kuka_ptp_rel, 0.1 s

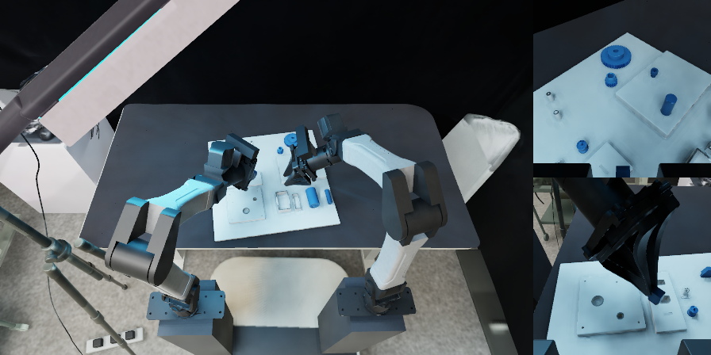R joints 16 101 70 -37 -57 -63, 321 -30 122, -3 87 -50, 100 3 0, 29. L joints -19 85 42 8 16 11, 353 82 91, 65 -53 -54, -63 -78 0, 9. Camera -194 41 917, 55 -1 -84, -2 -100 0

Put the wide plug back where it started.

R: GRIP(29.6)
L: PTP_REL {A1 0.50, A2 0.62, A3 0.83, A4 -0.98, A5 3.49, A6 2.85}
L: GRIP(0.0)
